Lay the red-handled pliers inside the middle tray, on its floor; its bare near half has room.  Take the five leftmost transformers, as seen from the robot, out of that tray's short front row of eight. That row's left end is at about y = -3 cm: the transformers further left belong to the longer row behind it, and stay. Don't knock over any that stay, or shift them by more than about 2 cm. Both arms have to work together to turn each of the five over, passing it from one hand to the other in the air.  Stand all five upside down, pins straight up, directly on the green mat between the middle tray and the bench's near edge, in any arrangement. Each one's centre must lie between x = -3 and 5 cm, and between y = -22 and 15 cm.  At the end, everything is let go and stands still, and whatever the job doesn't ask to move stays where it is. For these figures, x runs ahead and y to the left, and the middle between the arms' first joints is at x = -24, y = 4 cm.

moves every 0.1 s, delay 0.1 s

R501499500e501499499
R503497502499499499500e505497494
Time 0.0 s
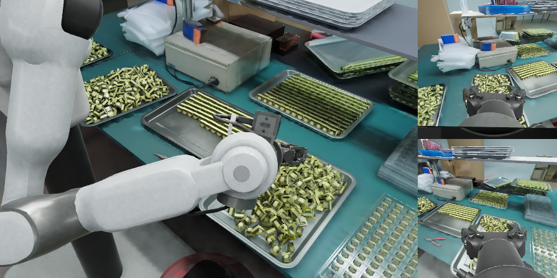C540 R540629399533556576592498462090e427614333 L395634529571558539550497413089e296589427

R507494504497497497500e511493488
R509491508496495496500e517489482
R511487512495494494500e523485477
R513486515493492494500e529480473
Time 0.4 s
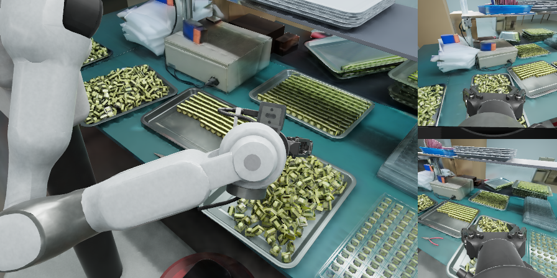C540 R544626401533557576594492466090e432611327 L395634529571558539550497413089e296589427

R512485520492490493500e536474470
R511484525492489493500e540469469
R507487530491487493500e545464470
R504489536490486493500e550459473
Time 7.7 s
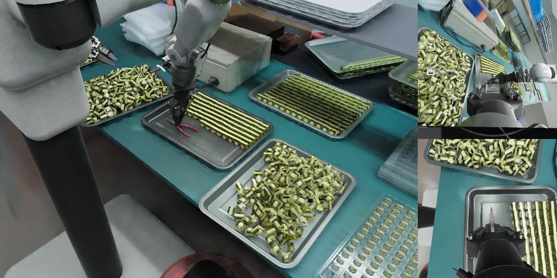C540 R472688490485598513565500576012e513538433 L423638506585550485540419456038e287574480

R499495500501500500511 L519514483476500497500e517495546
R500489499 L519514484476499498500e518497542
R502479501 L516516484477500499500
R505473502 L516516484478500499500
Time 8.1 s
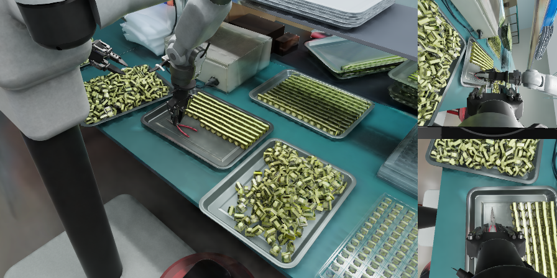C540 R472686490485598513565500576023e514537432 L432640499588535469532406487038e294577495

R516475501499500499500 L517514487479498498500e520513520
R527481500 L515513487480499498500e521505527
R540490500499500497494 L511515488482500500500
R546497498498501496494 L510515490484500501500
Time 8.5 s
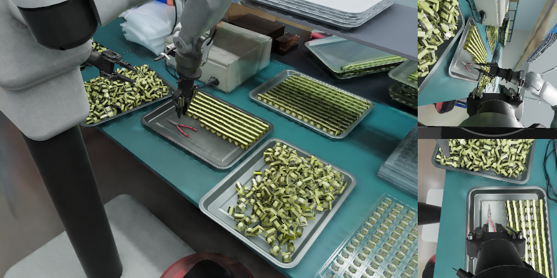C540 R478678489485598511565501576023e515530429 L441641492590517461525404515038e303584502

R542503498498501497500 L508513491486499501500
R537506499499501497500 L506513492487499501500
R524509499 L504512494489499501500e516498519
R510511498 L502513496492500502500e514497517
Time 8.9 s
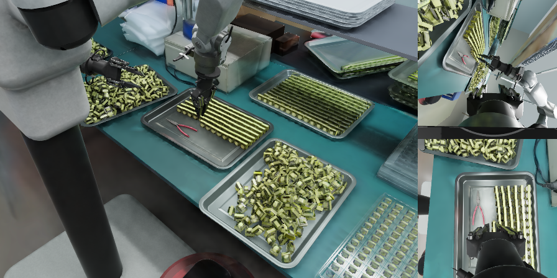C540 R494679489490599509566500576018e516529427 L446642488591505458521408534038e310588508

R502509498 L499512500495500503500
R501507499 L498511502497499503500
R500504500 L496509502498499503500
R500502499 L495508502499499503500
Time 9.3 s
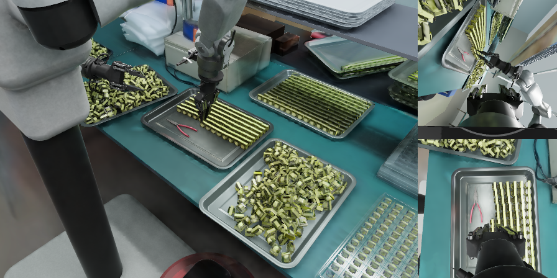C540 R495682488490599509566500575018e516531428 L448644486590502457521410539038e314588512

L495508504500499503500
L495509504500498503500
L495509504500498503500
L494509503499499504500
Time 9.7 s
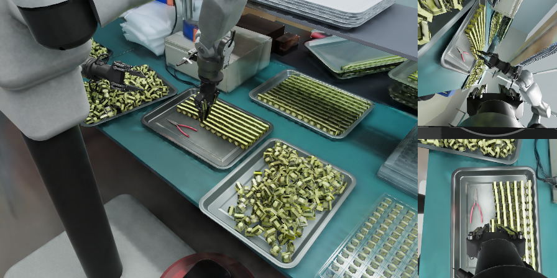C540 R495682488490599509566500575018e516531428 L448644486591502458520410540038e315588512

L495506502
L497503501
L499502500
hold
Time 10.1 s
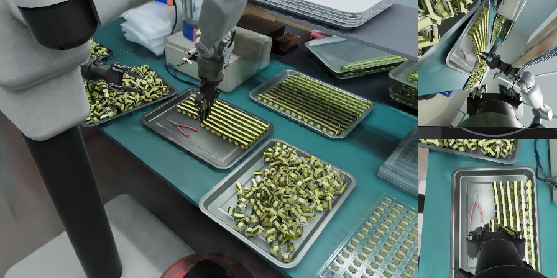C540 R495682488490599509566500575018e516531428 L447645487591504458522411540038e314587512

hold
hold
R500501501
R500502502
R501504503500499500500
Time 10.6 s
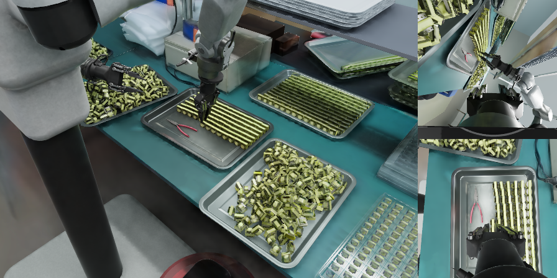C540 R495683488490599509566500575018e516532428 L447646487591504458523411541038e314587513

R500505503 Le505493509
R500506501500499500492 Le506492511
R500507501500499500492
R500505501500500500494
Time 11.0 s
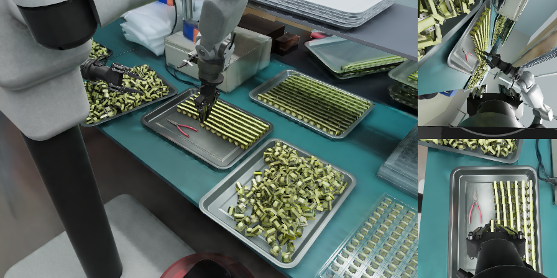C540 R495685489489599509565500576014e516533428 L447646487591505458523412540038e315585515

R500504501e502507498 L501500499
R499502500500500500490e503506497 L504500498
R499502499500500500490 L506500498e509496511
R500502498499500500495 L507500497e510496511
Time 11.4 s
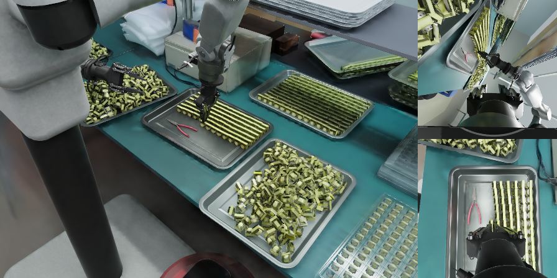C540 R495686490490599510564499576007e516535428 L448646487591504458523412541038e316586515

R500502498499500500495 L507501496
R499497499499500500495 L510501496
R497492499 L511501494
R495481499501501503495 L512500494
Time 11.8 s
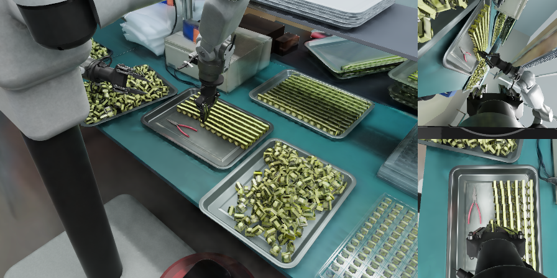C540 R495685489489599509565500576006e517534427 L451646485591504458523412541038e319586517

R496472502504502505495 L513501494e512502507
R497469501508505512495 L514500494e514502508
R494471498510506518495 L514501494
R496475492512509523495 L514502494
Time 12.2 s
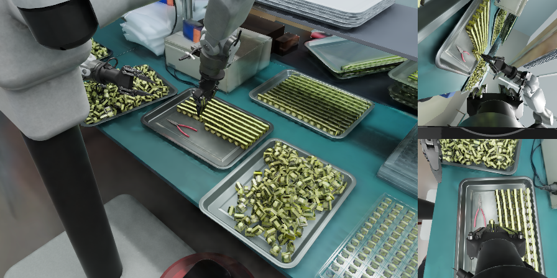C540 R491676488477596516566504575006e521531418 L457646482591504458523412541038e323588518

R493477490514510527495 L514502494
R492478485516512531495 L513503495
R492478484517513534495 L513503495
R493479482516513535495 L512503496e513501507
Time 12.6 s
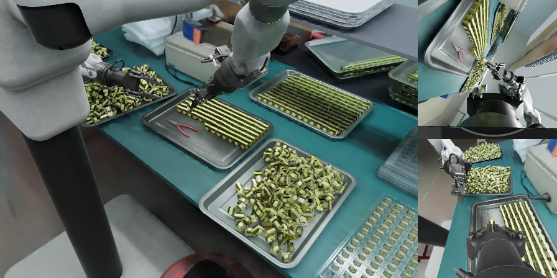C540 R485666486448577536570515570006e528536398 L462646479591504458523412541038e326591518

R493480482516513534495 L512502496e513500508
R492483483515512531495 L510502497
R491486482514511529495 L509503497
R491488486511509525495 L507503499
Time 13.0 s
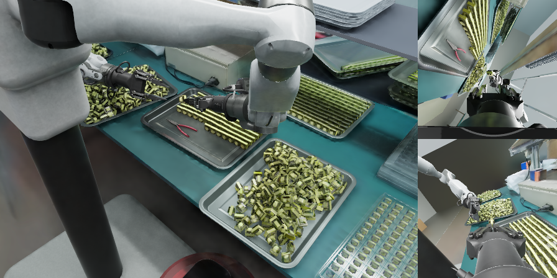C540 R480653480427527563568535564007e529556380 L467646477591504458522412541038e330593520

R492492488509507521495 L505502499
R494494493507505514495e489534484 L503503500
R495498495504503509495e490526484 L503503500
R501497499502502505495 L501503501e505496506
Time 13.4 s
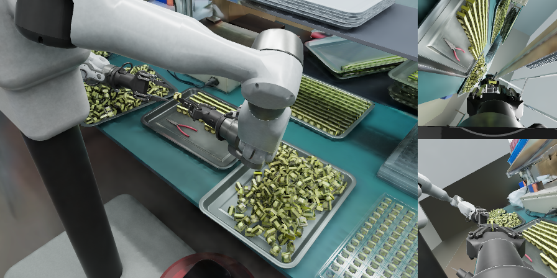C540 R476649476429499570562545564007e525570374 L469646476591504458522412541038e332594520

R502500500 L500502502e504495506
R502499501 L499502503
R502499501 L499502503
R502498501 L499502503
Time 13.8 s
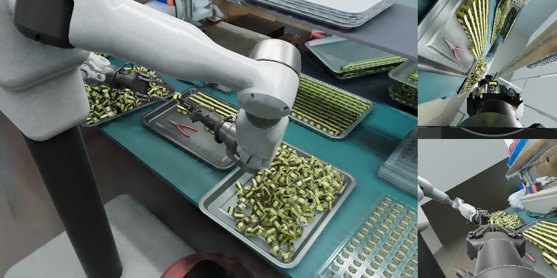C540 R476649475430497571562547563007e524573372 L469647476591504458523412541038e333593521

R502498502 L500501502
R501499501
hold
hold
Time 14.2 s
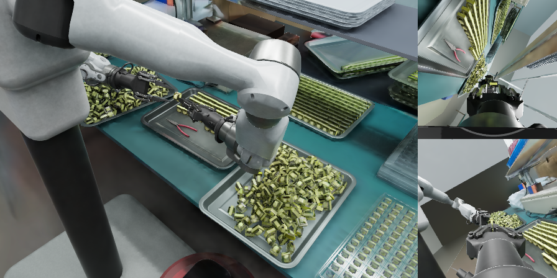C540 R477649475430497571562546563007e524573372 L469647476591504458523412541038e333593521

hold
L502500500
L503499499
L506498496
Re497505491 L509498493
Re496507489 L511497492
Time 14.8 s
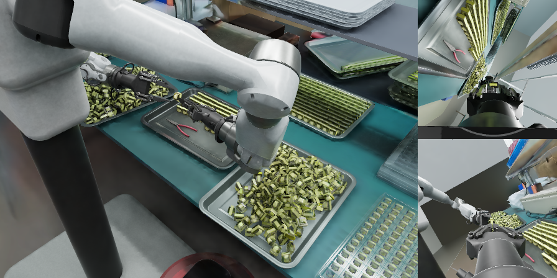C540 R477648475429497571562546564007e524573372 L471647476591505459523411541038e334593521

L510497492
R499502499 L508498494
L506499496
L504500497500500500481
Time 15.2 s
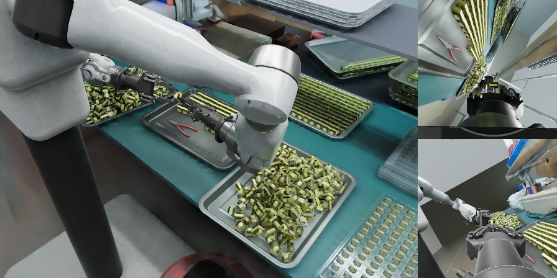C540 R477648475430496571562546563007e523575370 L474647474591504458523412541038e336595521

Re496507489 L503500498501500500481
Re496506490 L502500498500500500486e505498504
L501499498500501500495e504498504
R503499498500500499514 L498500500500501500495
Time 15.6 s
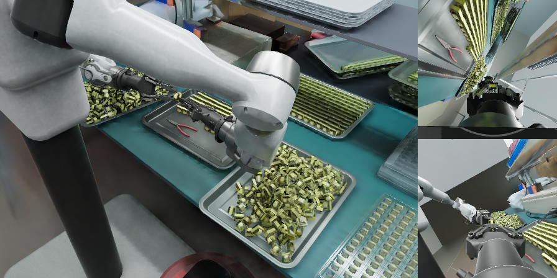C540 R477648475430497571562546563006e522576368 L475647474591505459523411540024e337595521

R505500496500500499512 L496500502500501499495
R511504494498499495510 L489503506504502501505
R514508493496497491500 L483507509507503503500
R520513499491494482500 L478511507515507506500
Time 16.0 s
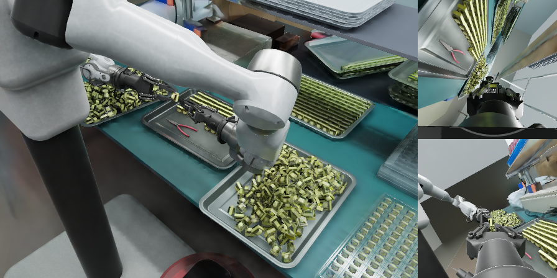C540 R479650473429501570563545563017e523574367 L472648476590507457524410537024e335592522

R521518505487492474500e508469493 L476515503521510508500
R524517515484490466500e510462499 L474517502527513510500
R524518520482489461500 L472521499532515512500
R523517524482487458500 L470522498536517513500
